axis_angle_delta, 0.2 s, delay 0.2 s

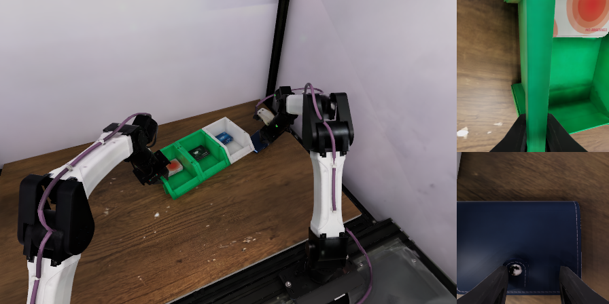R 495 -424 36, 41 15 -90, 42 -91 4, 39. L 418 -1 71, 9 -27 -96, 27 -92 29, 11. Camera -117 0 707, 64 -27 -72, -39 -92 0

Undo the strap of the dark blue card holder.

right position: -0.7 0.9 1.1; rotation: 0.69 0.69 0.21 3.1; gripper: 4.5
left gripper: 0.0
